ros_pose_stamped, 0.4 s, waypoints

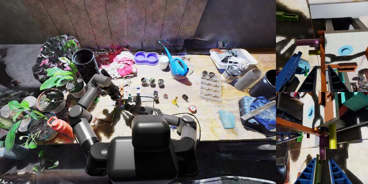R 418 132 57, 50 68 -54, 1 -62 -78, 23. L 479 148 105, 0 -34 -94, 100 -2 1, 19. Camera -89 27 1154, 51 -2 -86, -3 -100 1
right_pose: {position: {x: 0.4179, y: 0.1322, z: 0.0565}, orientation: {x: -0.870, y: 0.106, z: -0.234, w: 0.420}}
right_gripper: {position: 0.0232}
left_pose: {position: {x: 0.4793, y: 0.1476, z: 0.1047}, orientation: {x: 0.702, y: 0.690, z: -0.121, w: 0.125}}
left_gripper: {position: 0.0190}

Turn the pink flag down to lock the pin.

right_pose: {position: {x: 0.4179, y: 0.1324, z: 0.0567}, orientation: {x: -0.870, y: 0.106, z: -0.234, w: 0.420}}
right_gripper: {position: 0.0238}
left_pose: {position: {x: 0.4804, y: 0.1701, z: 0.1658}, orientation: {x: 0.701, y: 0.692, z: -0.120, w: 0.127}}
left_gripper: {position: 0.0198}
